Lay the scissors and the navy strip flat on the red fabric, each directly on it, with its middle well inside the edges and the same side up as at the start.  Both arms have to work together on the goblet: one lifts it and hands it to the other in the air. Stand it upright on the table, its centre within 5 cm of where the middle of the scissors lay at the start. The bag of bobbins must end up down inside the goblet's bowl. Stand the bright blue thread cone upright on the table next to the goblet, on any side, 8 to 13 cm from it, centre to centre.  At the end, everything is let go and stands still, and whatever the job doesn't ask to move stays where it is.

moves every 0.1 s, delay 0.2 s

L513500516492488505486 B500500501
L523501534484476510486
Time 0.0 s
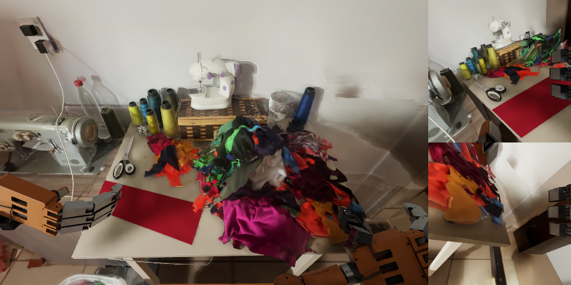C544 R605644315500564577413462531114e589639217 L387639339497535594594470514121e357624266 E500545

L528498539486474509494e523500522
L528497537487473509492e524498523
L527498534488471509494
L527499532490470508492
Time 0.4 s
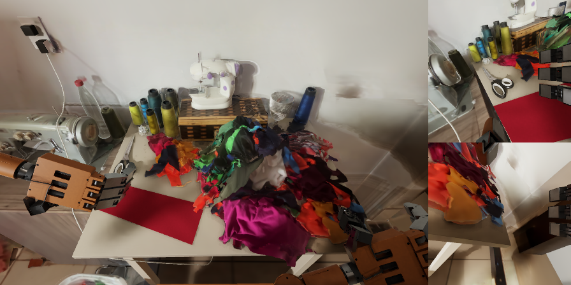C544 R605644315500564577413462531114e589639217 L399641352458554573584492554100e366625273 E500545

L527499530494469507494
L527500528496468507493
L527503526499467505493
L527504526503467503491
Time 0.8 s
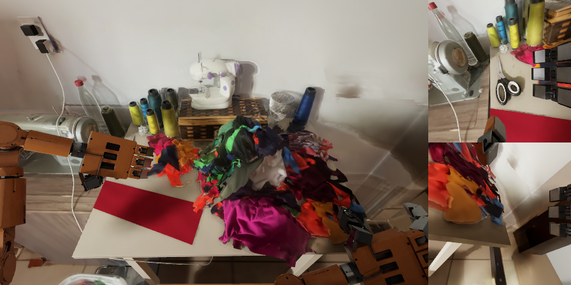C544 R605644315500564577413462531114e589639217 L411641364425555538550509586086e382626279 E500545

L527507523507468500492
L526509521511469498491
L524511517516473493494
L523513514519477490492
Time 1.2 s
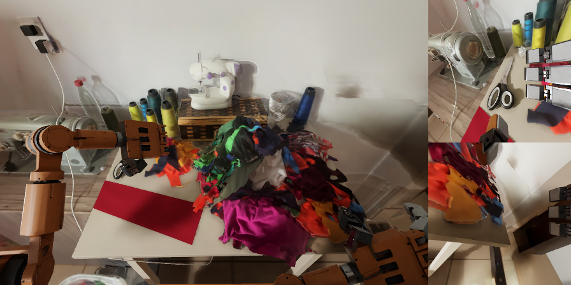C544 R605644315500564577413462531114e589639217 L426644375416555502499496600064e403630271 E500545

L520514509520482484500
L517514503520487480500
L511516497516493476500
L508516494512499472500
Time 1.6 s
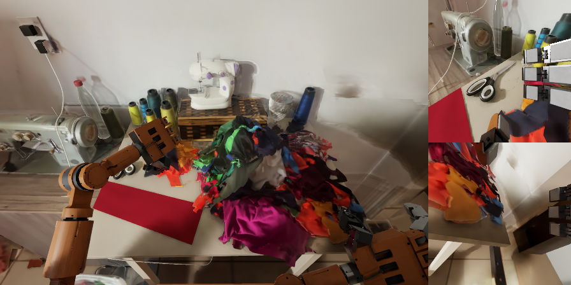C544 R605644315500564577413462531114e589639217 L434648379430572501473473593060e406636255 E500545

L504517491505503469500
L502516490500506470500
L495511495499504484500
L485501503
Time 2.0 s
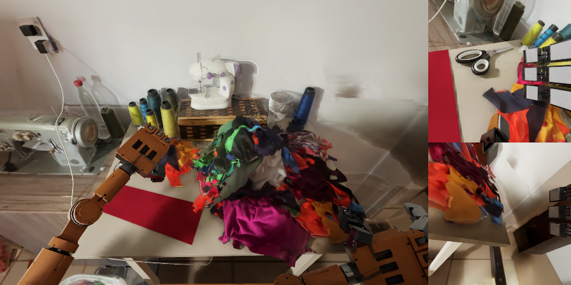C544 R605644315499564577413462531114e589639217 L441656373471595509466481592060e381636248 E500545

L495498503
L499499501
L498499501
L498499501
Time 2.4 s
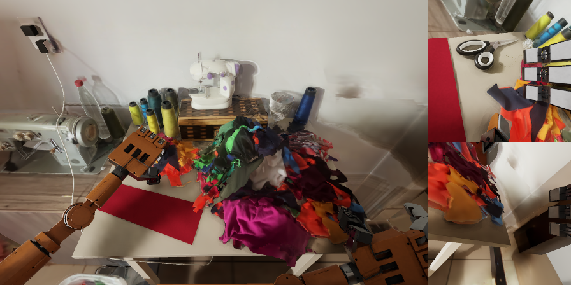C544 R605644315500564577413462531114e589639217 L437657374472596509465482592060e361628255 E500545

L498499502
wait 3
L497507506500501500500
L494513512
L493511512501501501500
L496508507
L498507503500501501494
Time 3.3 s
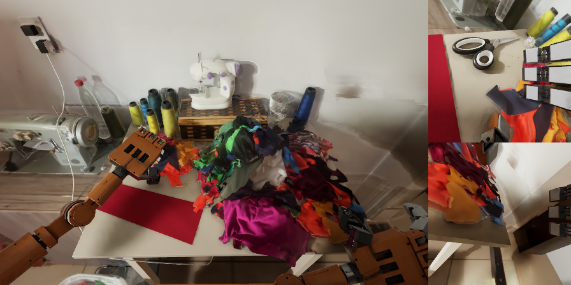C544 R605644315500564577413462531114e589639217 L436661377474596508466483592060e357624260 E500545

L499507501500500501494
L499505499500500501491
L500504498499500501490
L500503498498500501491
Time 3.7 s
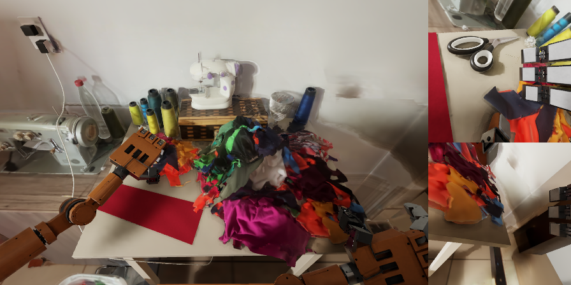C544 R605644315500564577413462531114e589639217 L435663378473596510467481592042e356622263 E500545

L500503498499500500489
L500503497500500500491
L500502498500500500489
L501502498501500499494
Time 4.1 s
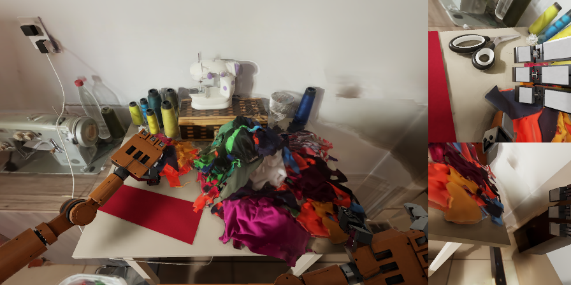C544 R605644315500564577413462531114e589639217 L435664377472596508467482593022e356622262 E500545

L500500499503500498492
L499500499505500498495
L499500499506500498495
L499500500506500498500
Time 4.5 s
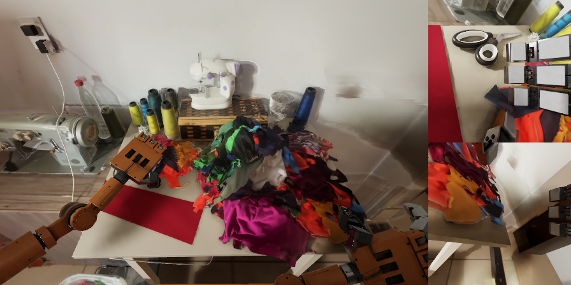C544 R605644315500564577413462531114e589639217 L436665376475596511466480592007e355622262 E500545

L499500500506500498500
L500499500504500499493
L500500500502500500493
hold
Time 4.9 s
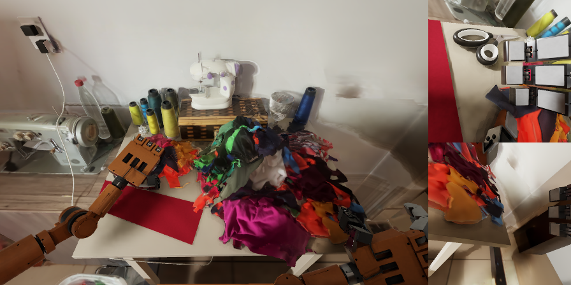C544 R605644315500564577413462531114e589639217 L435665376477596519465474590000e354621262 E500545

hold
hold
hold
hold
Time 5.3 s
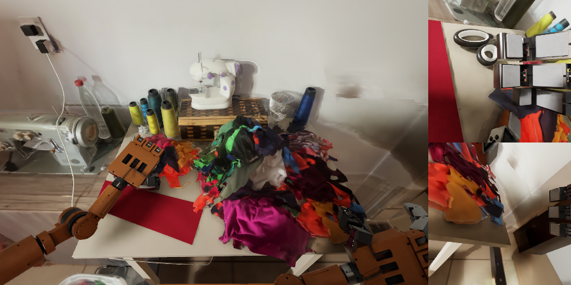C544 R605644315500564577413462531114e589639217 L435665376477595519466474590000e354621262 E500545

L500492500502500499500
L500484500505500498500
L500482500508500497500
L499482500509500497500
L500481499510500497500
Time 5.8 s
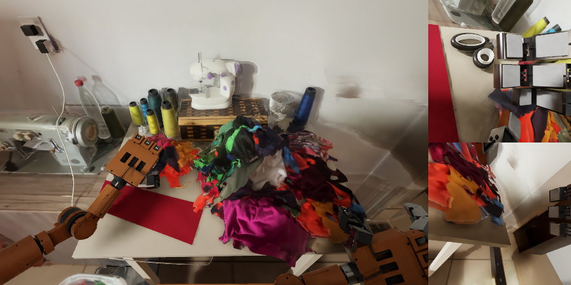C544 R605644315500564577413462531114e589639217 L436659377480594527465468588000e353621262 E500545

L500481498511500496500
L500485493510500497500
L500489489508500498500
L501494484504500498500
